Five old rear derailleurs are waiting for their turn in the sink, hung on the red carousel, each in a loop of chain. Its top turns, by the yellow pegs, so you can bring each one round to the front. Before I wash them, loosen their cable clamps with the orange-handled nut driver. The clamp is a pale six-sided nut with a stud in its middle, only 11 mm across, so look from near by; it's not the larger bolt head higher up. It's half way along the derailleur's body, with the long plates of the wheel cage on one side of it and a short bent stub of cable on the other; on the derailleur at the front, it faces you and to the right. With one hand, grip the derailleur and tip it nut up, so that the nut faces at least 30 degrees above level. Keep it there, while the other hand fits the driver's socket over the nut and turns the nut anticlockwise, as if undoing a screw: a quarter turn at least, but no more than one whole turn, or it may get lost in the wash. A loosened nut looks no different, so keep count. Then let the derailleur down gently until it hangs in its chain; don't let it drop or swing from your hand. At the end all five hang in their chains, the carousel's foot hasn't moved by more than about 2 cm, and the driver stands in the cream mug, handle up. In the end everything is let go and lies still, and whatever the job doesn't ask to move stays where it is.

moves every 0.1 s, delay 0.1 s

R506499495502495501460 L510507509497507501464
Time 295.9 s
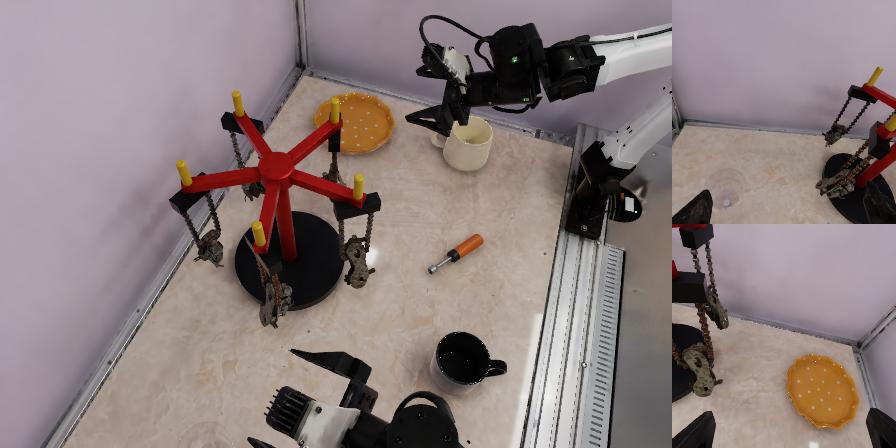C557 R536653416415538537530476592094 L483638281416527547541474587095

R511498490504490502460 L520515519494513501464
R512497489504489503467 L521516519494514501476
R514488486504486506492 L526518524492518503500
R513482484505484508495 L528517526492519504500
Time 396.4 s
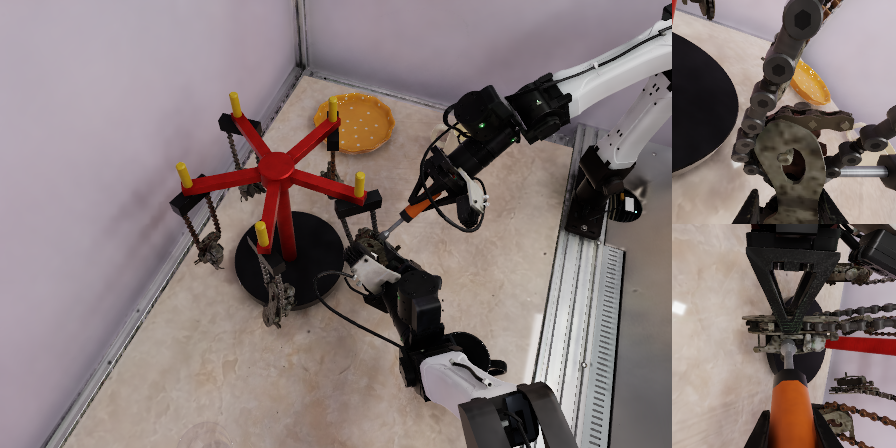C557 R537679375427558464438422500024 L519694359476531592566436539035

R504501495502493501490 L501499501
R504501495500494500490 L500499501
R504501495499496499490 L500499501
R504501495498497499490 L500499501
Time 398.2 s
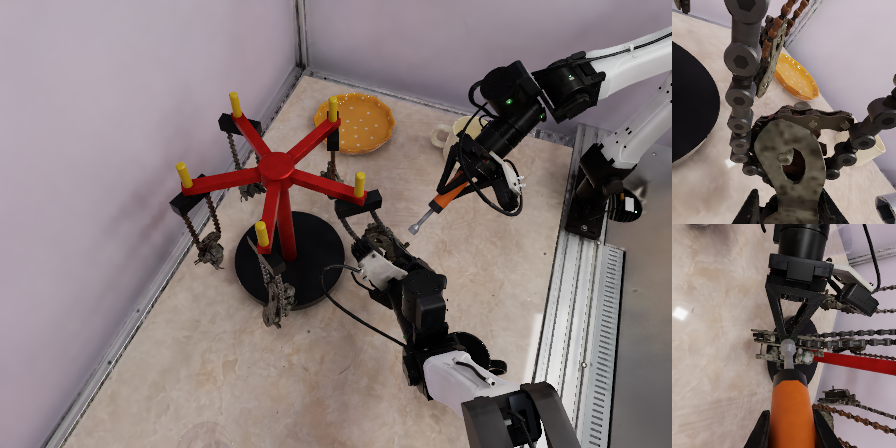C557 R549669375432556453439421493024 L522692360481529594570437534035

R515487531506508500490 L477509491489495519490
R510489529507508500490 L477509490489494518490
R504490525507508502490 L475510489488494520490
R498490522507508503490 L474510488486494522490
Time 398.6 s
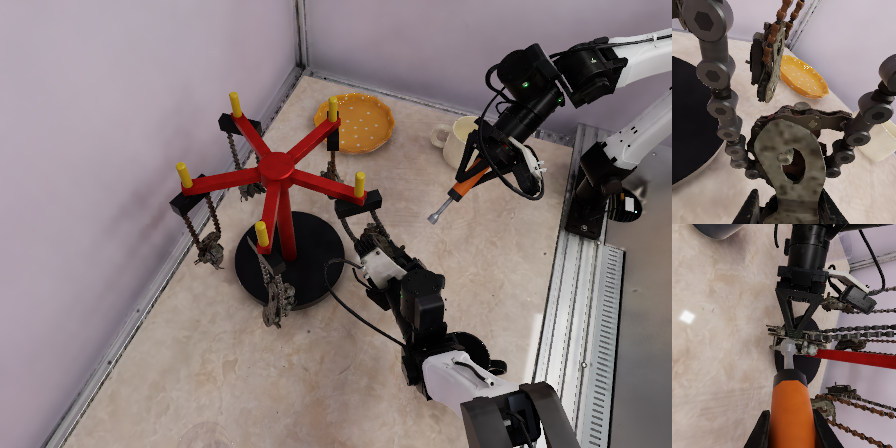C557 R556666379434558452437423493024 L521693360477530593578449536035

R493490520506508504490 L477509489488495518490
R491490520506509505490 L476509488488495518490
R490489521506509506490 L477508488488495518490
R489488521506509506490 L477508488488494518490
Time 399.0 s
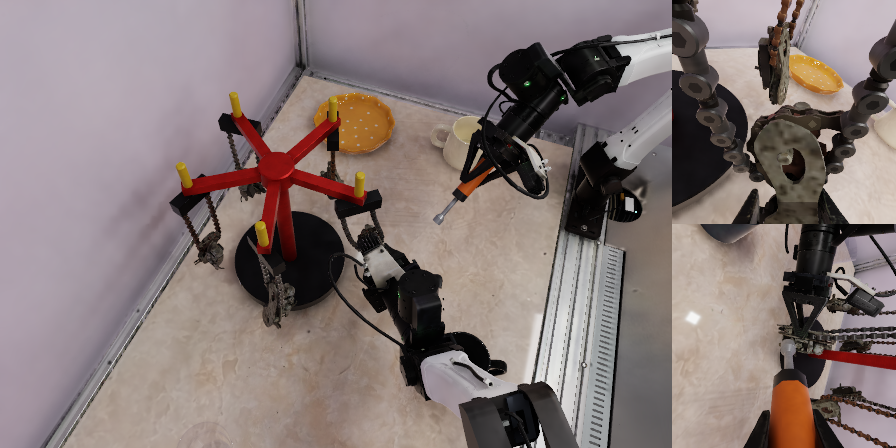C557 R557667379436559452436424492024 L518694359472532591585464539035

R490489519506509506490 L477508487488494518490
R491492516506508505490 L477508487488494518490
R494497512505506503490 L477509487488494518490
R495501509504505501490 L478508488489494514490
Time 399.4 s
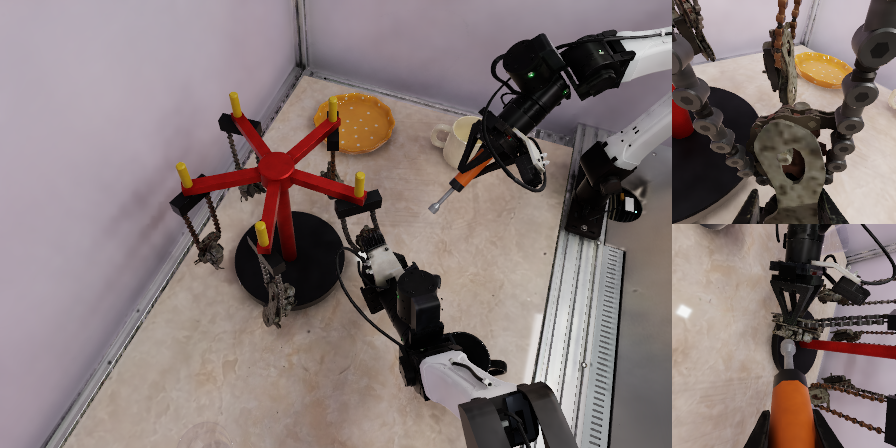C557 R556664382431557456439421493024 L516694358468533589589479540035

R495501506503504501490 L481508488491494510490
R497501504 L483508489492494506490
R498501501 L484508490493494504490
L485508490494494503490
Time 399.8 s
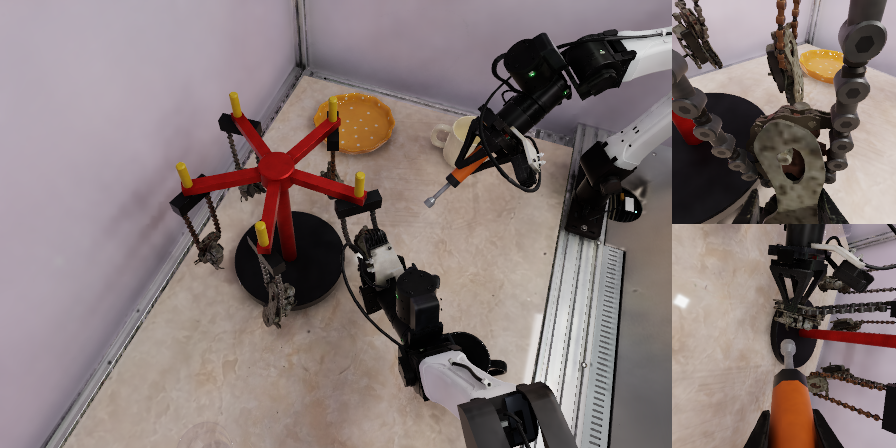C557 R555664384429558461439421493024 L515694358465533588591488541035

L485507490494494503490
L486506491495495502490
L490504493497496501490
L496503496498498501490
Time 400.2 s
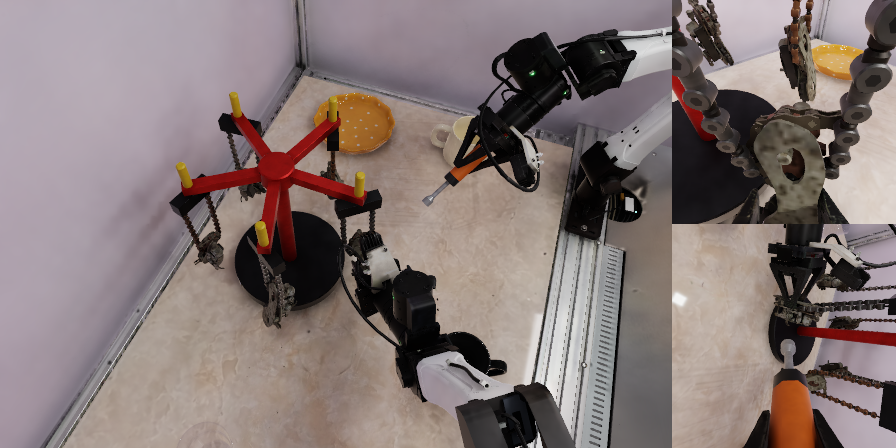C557 R555664384428558461440420493024 L512696356461535585589492545035

R501502499 L500502499
R501502499 L503502500
R501502499 L503502500
R501502499 L502502500
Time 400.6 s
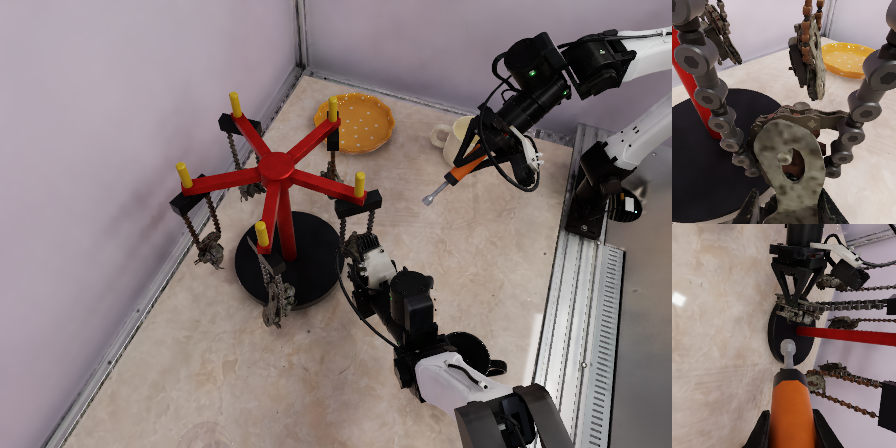C557 R554664384428557461440420493024 L510696355459536584588493546035

R501502499 L501502499
R501502499 L501502499
R501502499 L502502499
R501502499 L502502499
R501502499 L501502499
R501502499 L500502499
R501502499486511491490 L501502499500500499521
R501502499472524483490 L501502499500500499521
R500502500462533477490 L507497487500500499520
R500502500458538475490 L513504472496500498500
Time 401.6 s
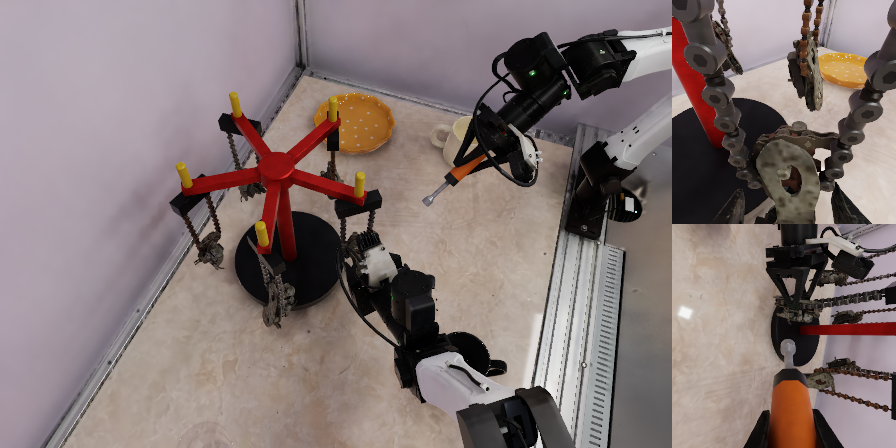C557 R555663384428557461436423504024 L510693356459533585588492546054

R500502500464532478490 L515518468492500497500
R500502500464532478490 L516520463489501497500
R500502501463534477490 L516520463488501497500
R500502501467530480490 L514526466486501496500
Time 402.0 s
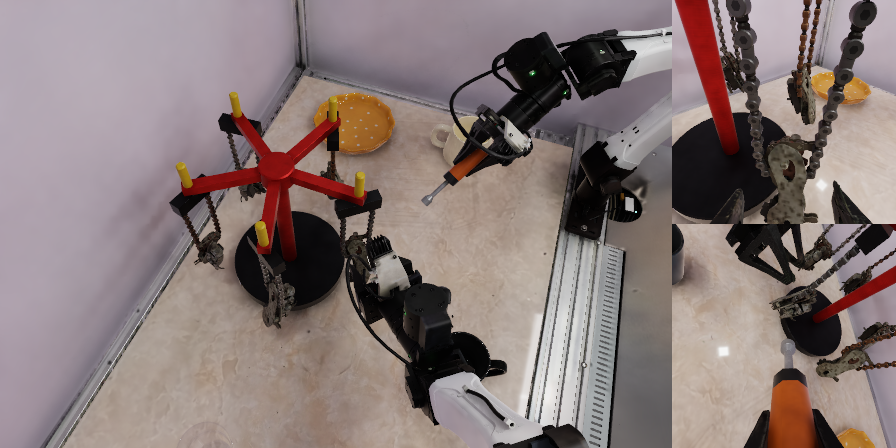C557 R554663384428559464432450554024 L513682348458525587589491545054

R500502500467530480490 L510521466484502496500
R500502501467530480490 L507521467482503496500
R500502501467529480490 L505526465479504496500
R500502501467530480490 L501525465477505496500
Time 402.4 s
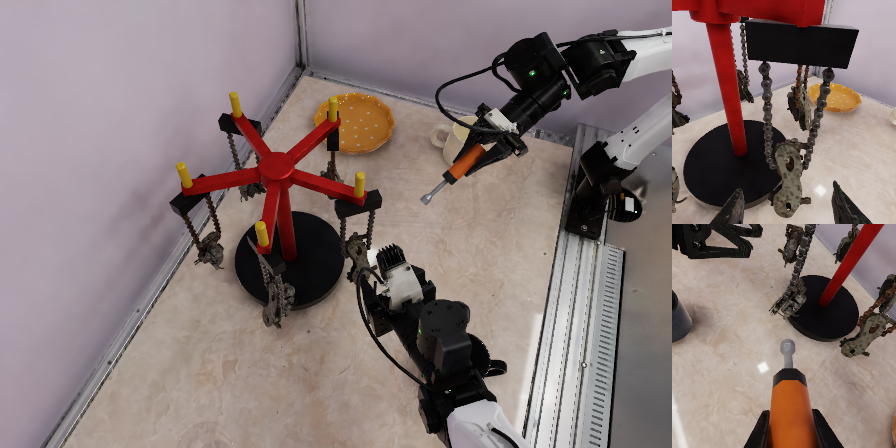C557 R554663384428561466446483583024 L516671339458521588589491544054

R500502501467530479490 L496525467476505496500
R500502500467531479490 L495527469474506496500
R500502501466531479490 L492523475475507495500
R500502501466532479490 L489516480477507495500
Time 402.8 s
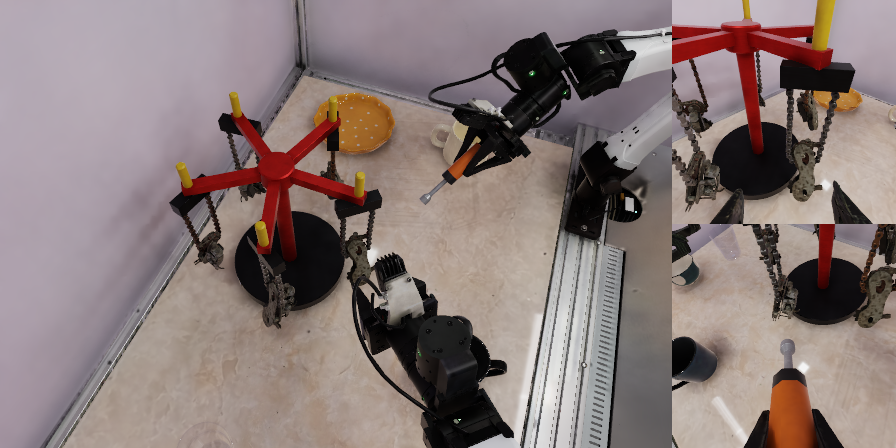C557 R554663384430563466471519594024 L513661329459524588590495544054

R500501502466531479490 L486514484479507494500
R500501502467531479490 L485515486480507493500
R500501502467531480490 L484516489481507492500
R500502501467531480490 L483515491482507491500
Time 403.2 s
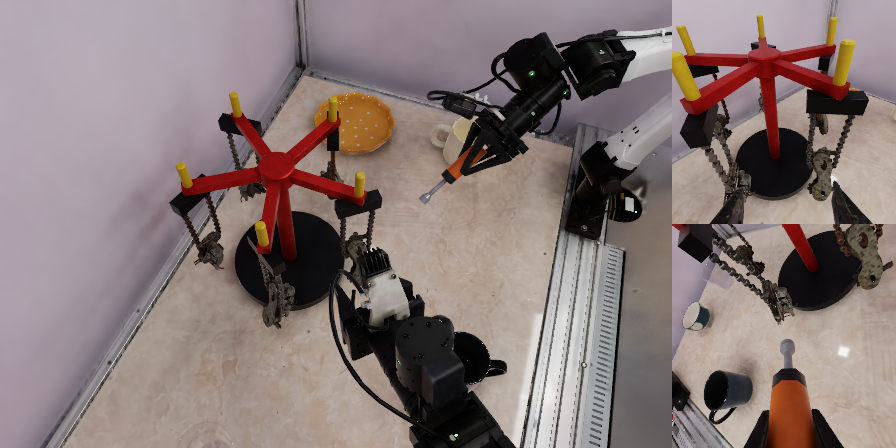C557 R554663384432565466505551586024 L506650324459526588591499542054

R500501501476523485490 L490524495483507491500
R503508505485516490490 L490524496483507490500
R507514508493511495490 L488525497483507490500
R510520511497508498490 L481517496483506489500
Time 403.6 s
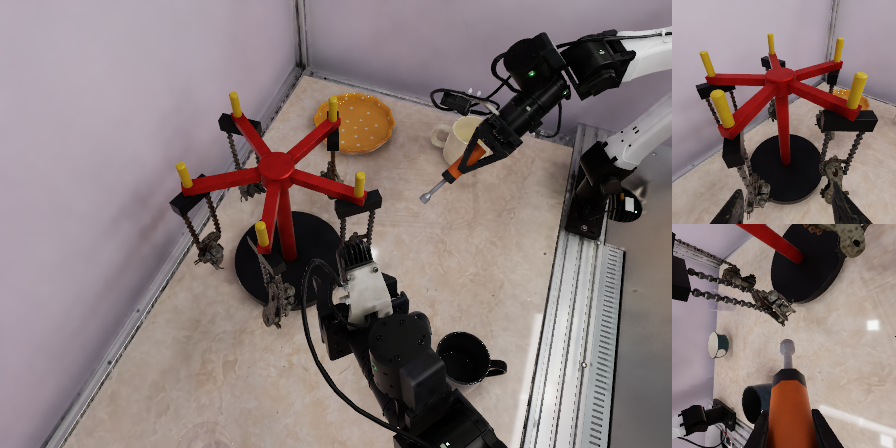C557 R554664384434566465530567568024 L500640321461527588592501540054

R509515510499506500490 L484524498484505490500
R503505509501504502490 L483528502484507488500
R497498506502503503490 L481533505484508487500
R496498505502502503490 L475529506484508487500
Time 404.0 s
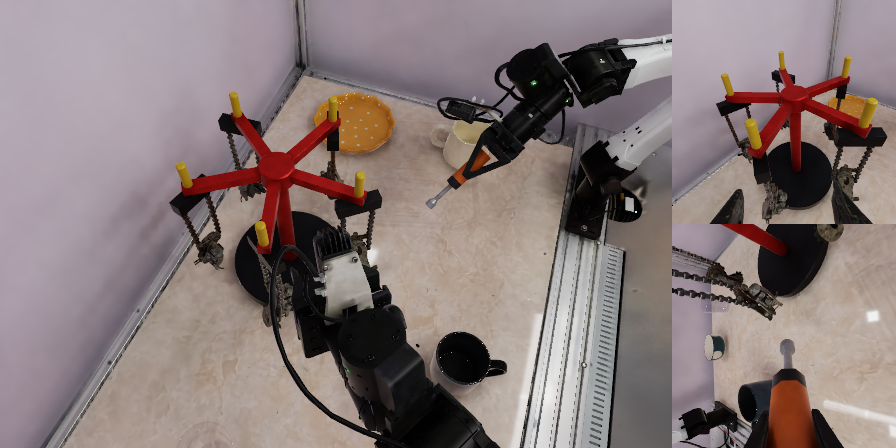C557 R557669385435567465535568565024 L494630318462527589592503539054

R497499505502502503490 L479533505485506488500
R497499505503502503490 L484537508486508488500
R498500505503501502490 L487541511486508487500
R500501504 L484541512486508487500
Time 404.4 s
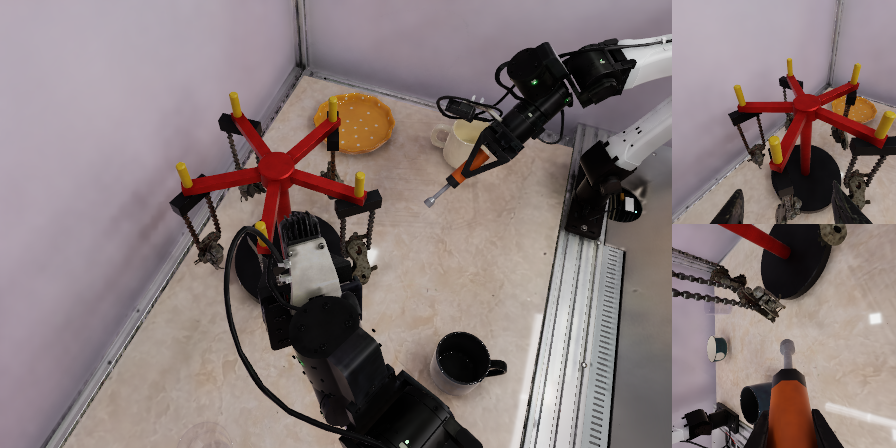C557 R557668385433566465534568564024 L487625318464528589593504537054

R500501503 L483542511487506487500
L487543509487506487500
L490543509488506487500
L491542508488505487500
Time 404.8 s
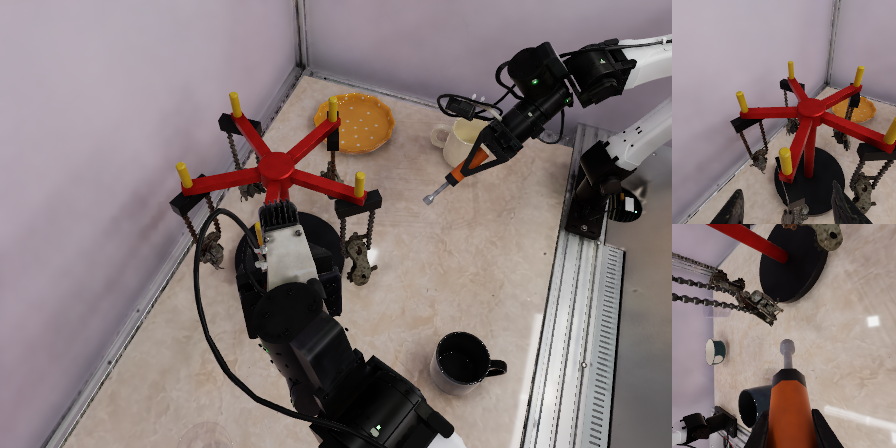C557 R557668386433566467535568565024 L482623320467530590594505533054

L491543508488505487500
L490544508488504487500
L490544508488504487500
L492546508489504486500
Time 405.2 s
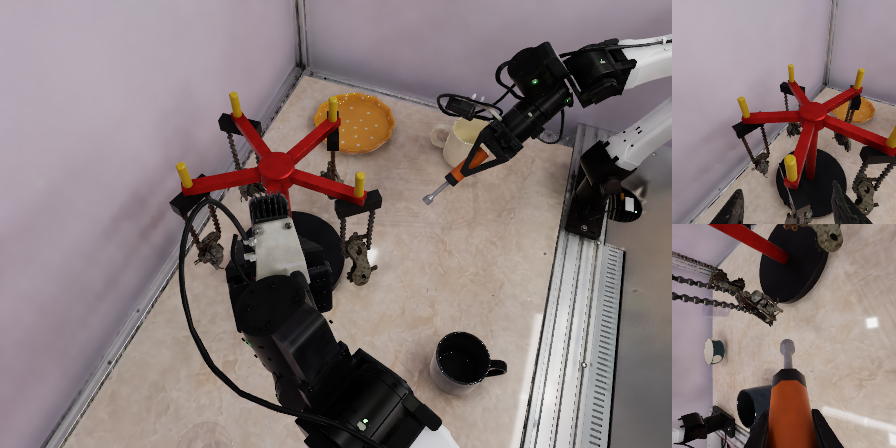C557 R557668386432566467534567566024 L480622321469530590595506531054

L494547507489503486500
L496548506489503486500
L496547506489503487500
L496547506489503487500
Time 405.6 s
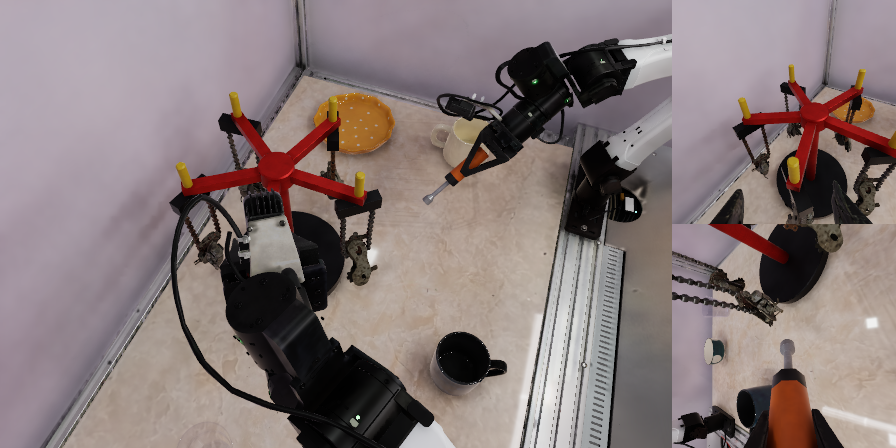C557 R557668386432566467534567566024 L479622322470530590595505530054

L496547505489502487500
L496545505489502487500
L499535502491501490500
L502521499494501493500
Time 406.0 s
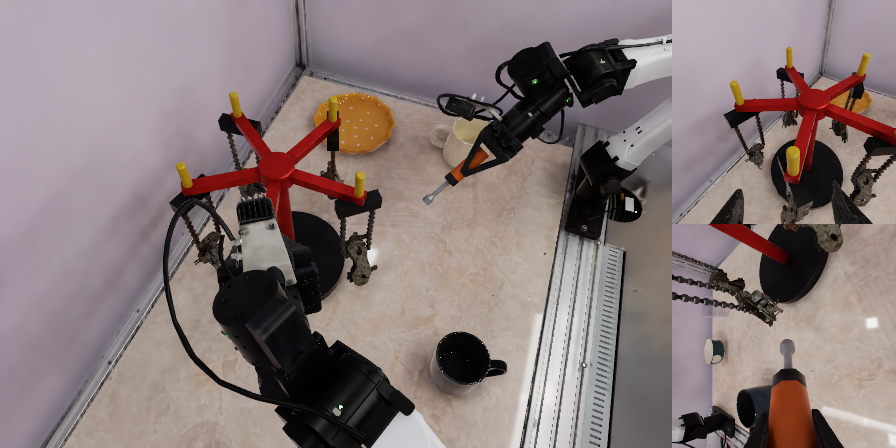C557 R557668386432566467534567566024 L477630323474538589596500528054

L503508498497500496500
L503500498
L501497499
L501496499
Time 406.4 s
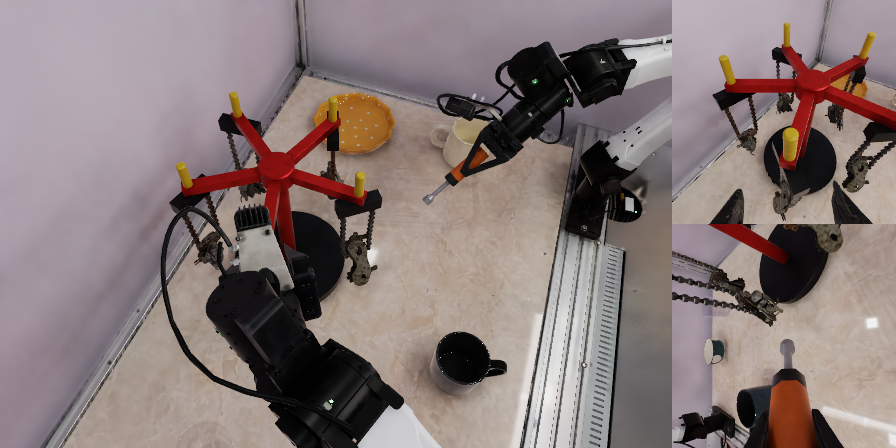C557 R557668386432566467534567566024 L478634323476543587596496528054

L500496500
L500497500
L500497500
L500497500
L500497500
L500497500
L500497500
L500497500
L498503512
L496508524
L492512532
L489518538
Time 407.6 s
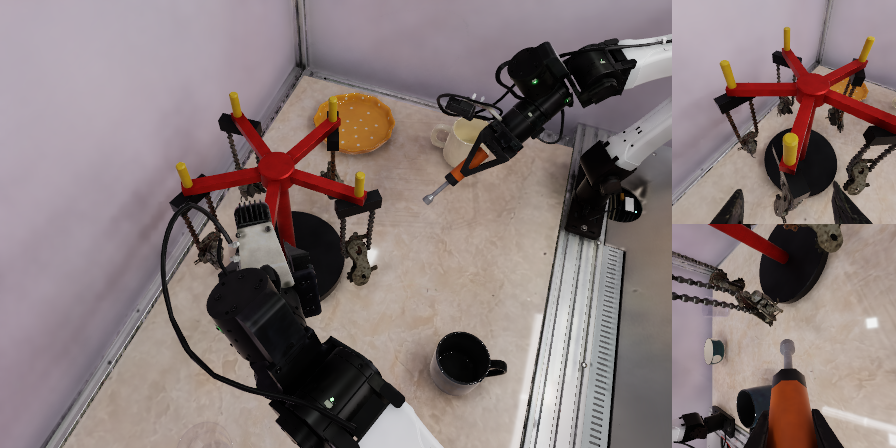C557 R557668386432566467534567566024 L477633325476542588596497528054

L487523537
L487522534
L497514525500496500500
L507508517500495501500
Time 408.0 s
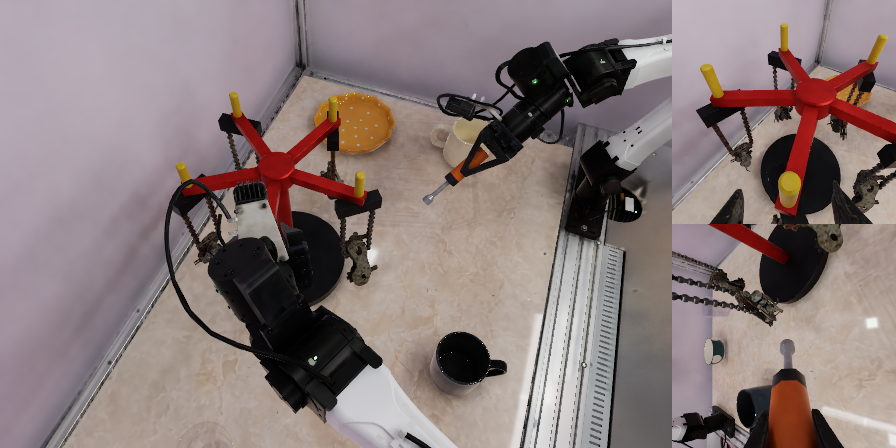C557 R557668386432566467534567566024 L475638335477543587596497527054

L520505512500493501500
L529506509500491500500
L537503508500487500500
L542498510501485500500
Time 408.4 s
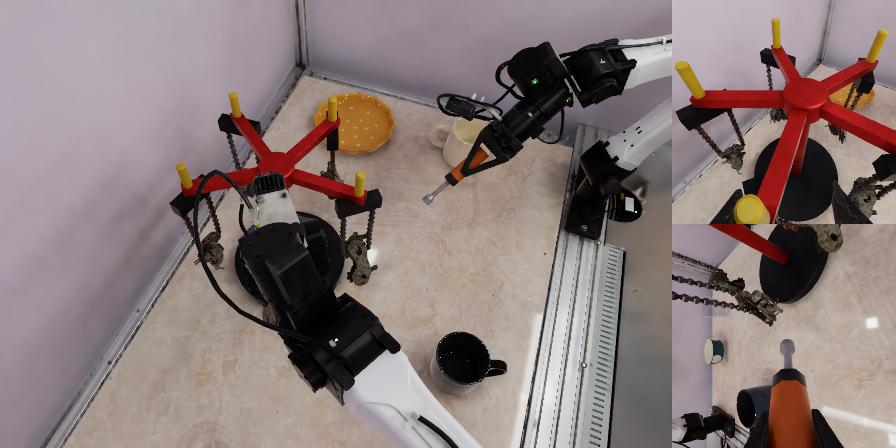C557 R557668386432566467534567566024 L480641339472543586595498532055

L538497510501489499500
L542497515502490499500
L545497521503490499500
L548498527503487499500
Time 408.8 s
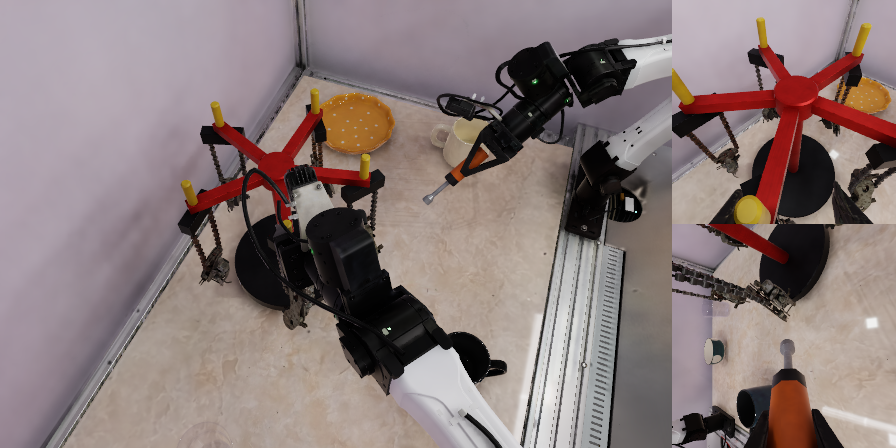C557 R557668386432566467534567566024 L489640341459544580589500546055

L548498532503486499500
L542499535503485499500
L536499538503484499500
L528500537503485500500
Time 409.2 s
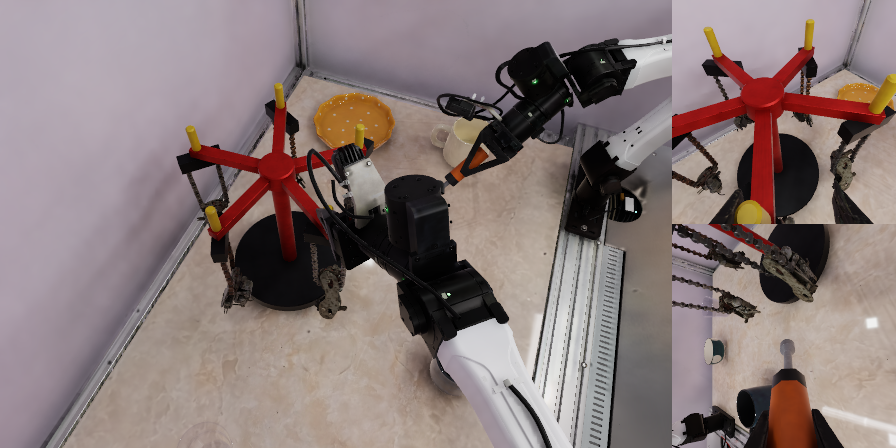C557 R557668386432566467534567566024 L502640349448544573582500557055

L522502534502485500500
L514503526501487500500
L509505520501488499500
L505507512500491499500
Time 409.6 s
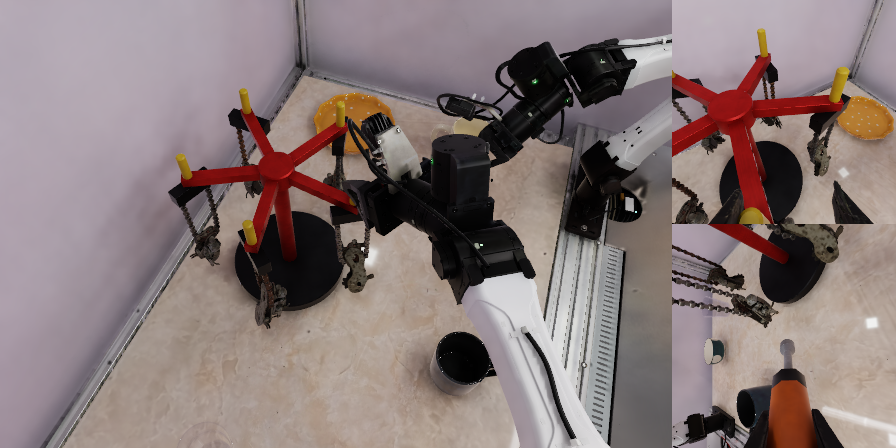C557 R557668386432566467534567566024 L509638360441542569575499566055

L503508507499492500500
L510505493498494500500
L519500481497496500500
L521500479497497500500
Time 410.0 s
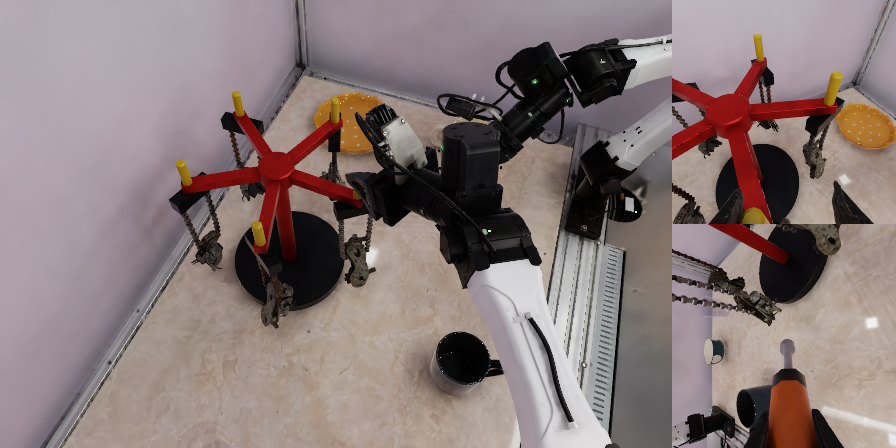C557 R557668386432566467534567566024 L510637361437541566572498570055

L526502469497500499500
L526503462497501499500
L521507465497501499500
L513514465498501499500
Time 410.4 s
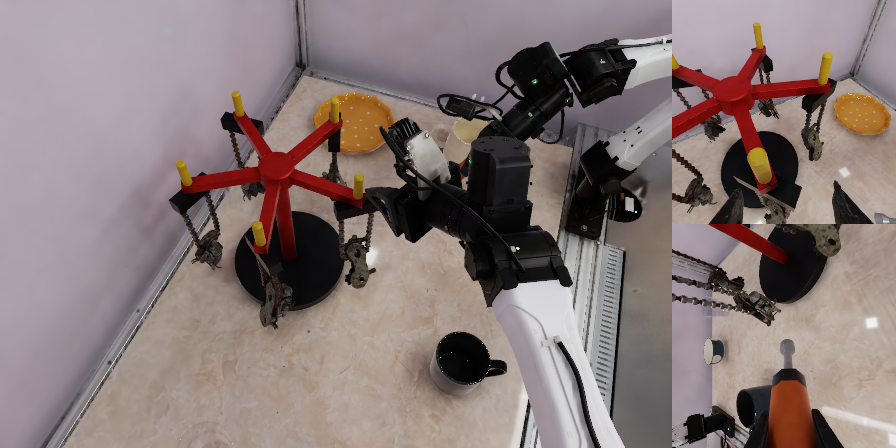C557 R557668386433566467534567566024 L518637353439543566573499568055

L509524467497503498500
L509537465495505498500
L507526477497504498500
L504526484501506499500
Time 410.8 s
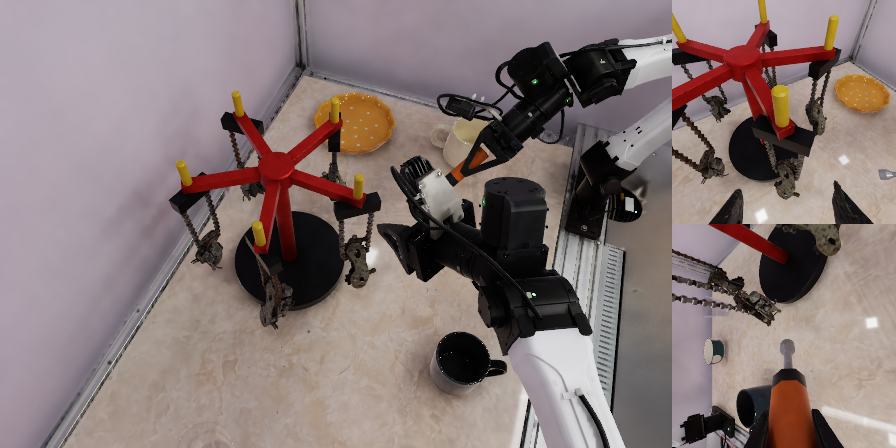C557 R557668386433566467534567566024 L521642343441546566575500566055

L501531489503508501500
L498545487501509501500
L494545493503510503500
L493539502507512505500
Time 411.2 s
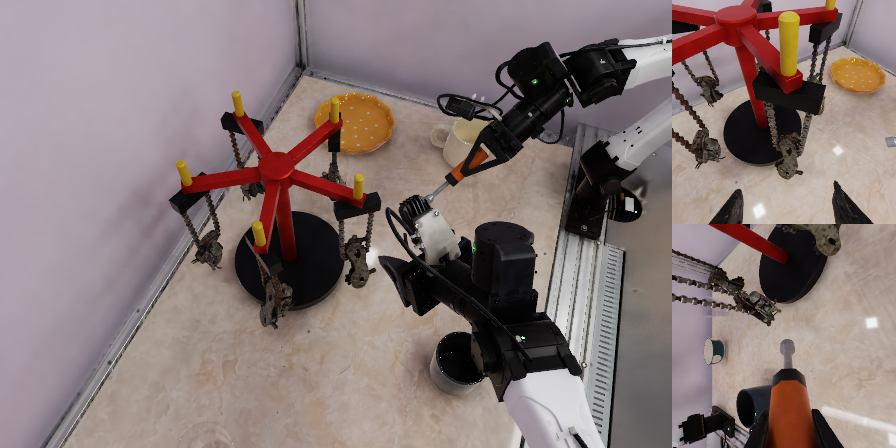C557 R557668386433566467534567566024 L522654336448549570579498561055

L493539506509513506500
L495529507508511506500
L495525509508511506500
L495526511509511506500
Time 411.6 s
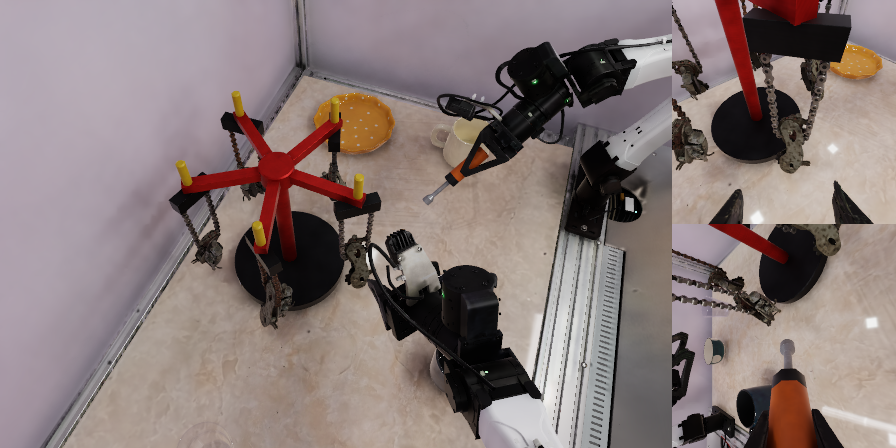C557 R557668386433566467534567566024 L519667335454545576585498553055

L493538510507511505500
L494542508504509504500
L497536509503507504500
L500525509504505504500
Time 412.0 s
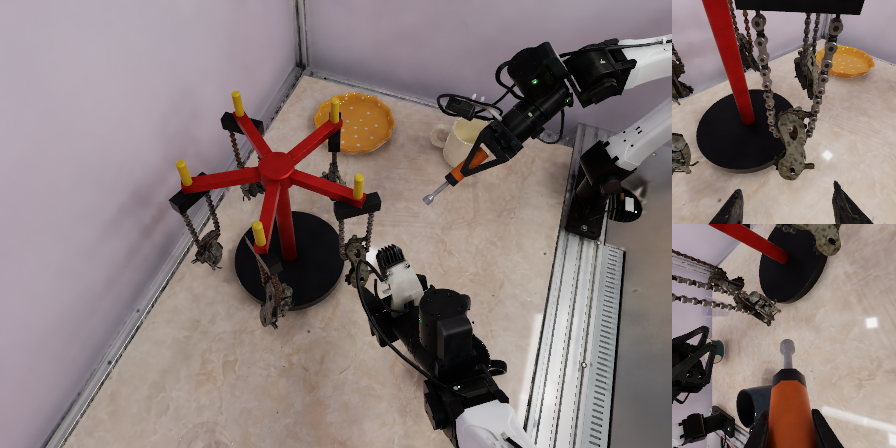C557 R557668386433566467534567566024 L516678337459540582589497546055

L500522508503503504500
L498524505501502503500
L498524502
L498523500
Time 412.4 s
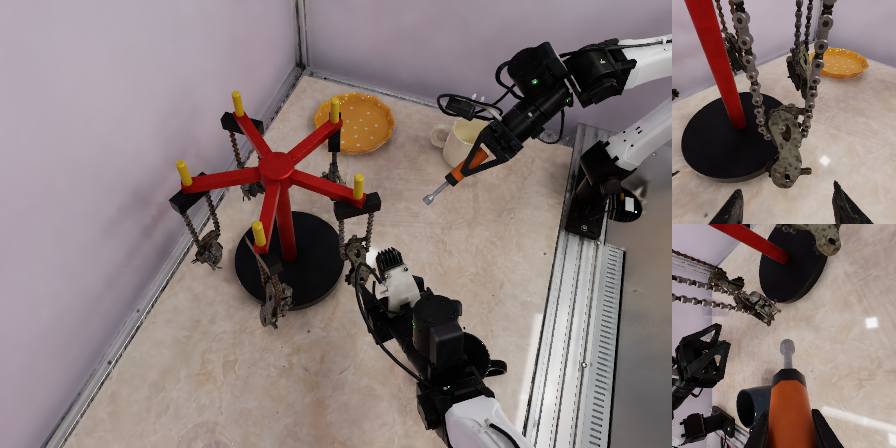C557 R557668386433566467534567566024 L516682340461536585590496543055

L498522499
L498522499
L498523498
L498523498
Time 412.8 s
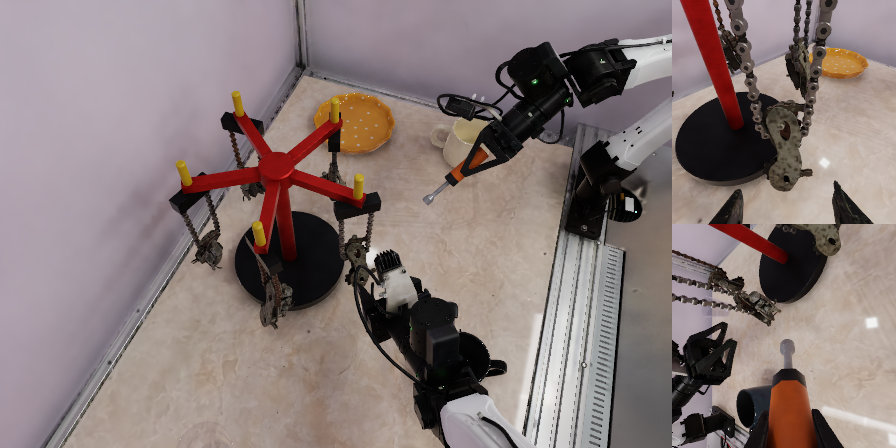C557 R557668386433566467534567566024 L516685341461535585590496542055

L498522497
L498519496
L499517495
L499515495
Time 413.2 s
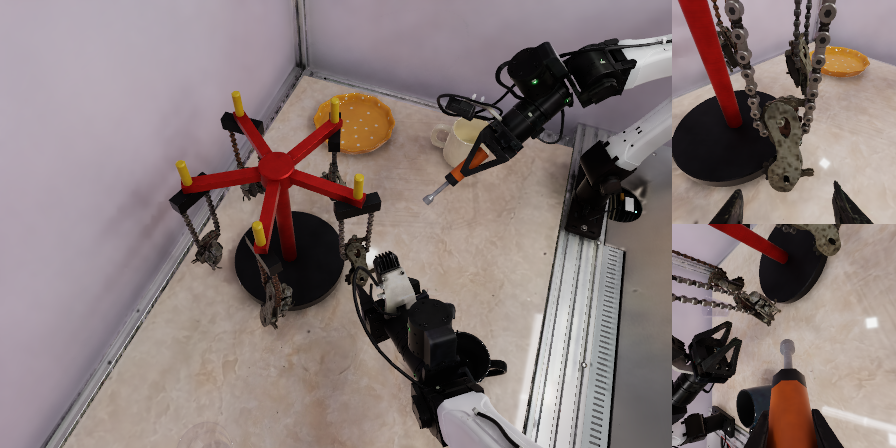C557 R557668386433566467534567566024 L516687341461534586591496542055

L499516495
L499516494497500501500
L499516494497500501500
L499515495497500501500
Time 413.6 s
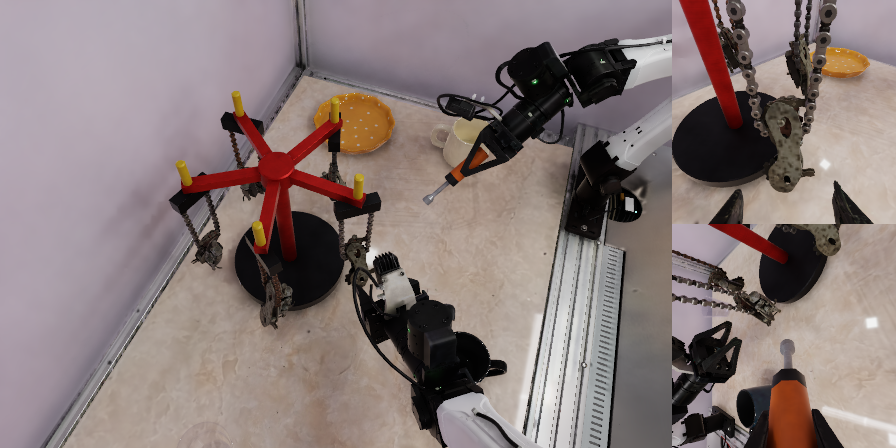C557 R557668386433566467534567566024 L516688341461534586591497542055

L500509498
hold
hold
hold
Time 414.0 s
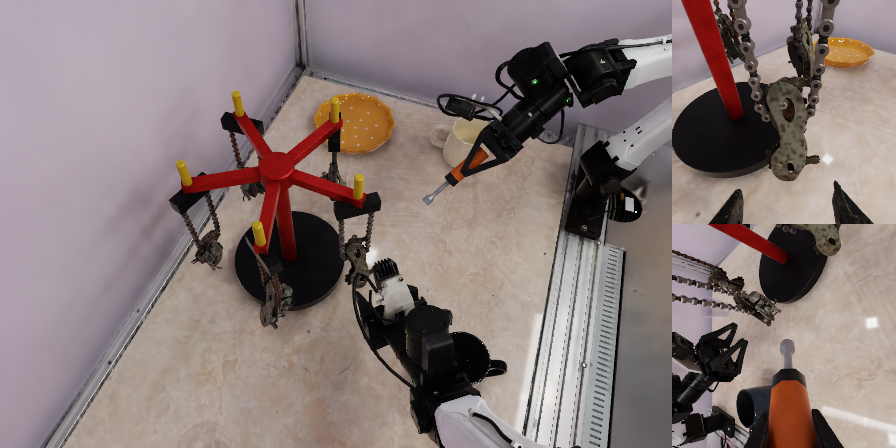C557 R557668386433566467534567566024 L515691340461536585591498542055

hold
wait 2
L496504510500499499506
L493507520500499499506
L493507521
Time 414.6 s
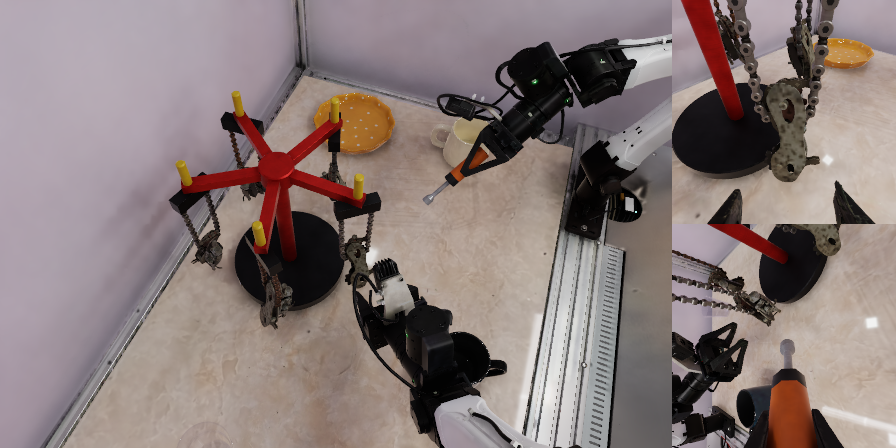C557 R557668386433566467534567566024 L515691340461536585591498542057

L492501524
L492494522503499500500
L491491523504499501500
L492493519503499500500
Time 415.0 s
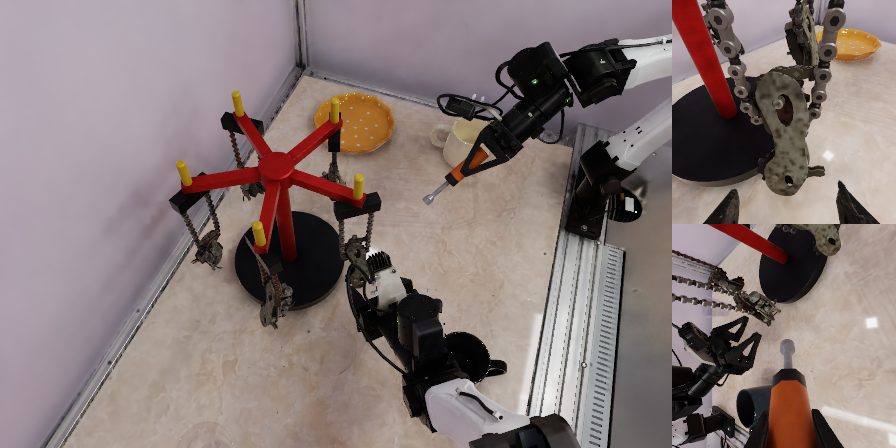C557 R557668386433566467534567566024 L514696346461538584591499542060

L493494516
L493494514
L493493514
L493496513
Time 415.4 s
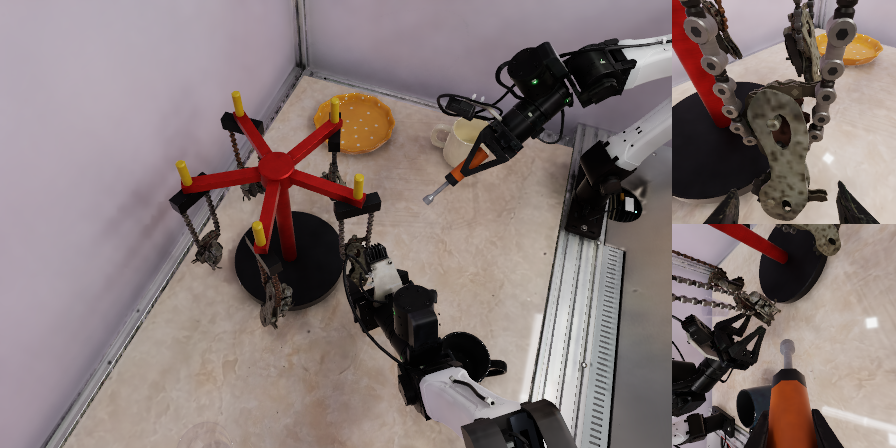C557 R557668386433566467534567566024 L512696350461538584591499542060

L493496513
L493496512
L494495509
L494494507
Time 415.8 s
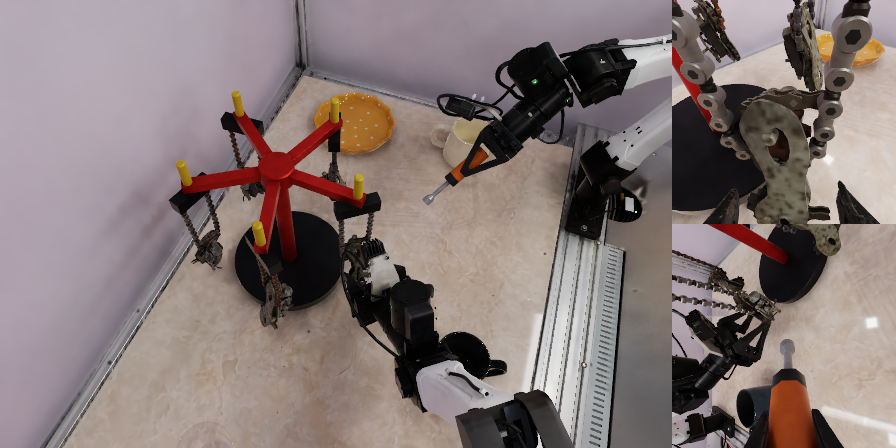C557 R557668386433566467534567566024 L512697353461537584591499542060

L495494505
L495494505
L496494505
L496494505
L497495504
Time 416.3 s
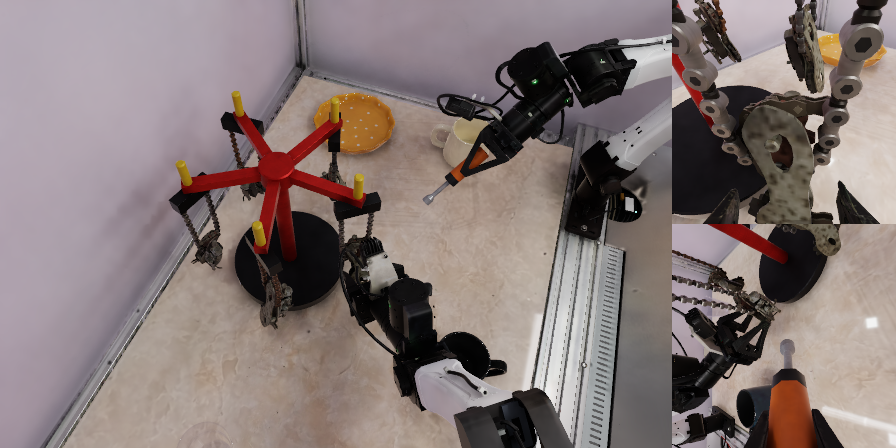C557 R557668386433566467534567566024 L511697353461537584590499543060

L498498502
L499502500
L500503499
L500502499
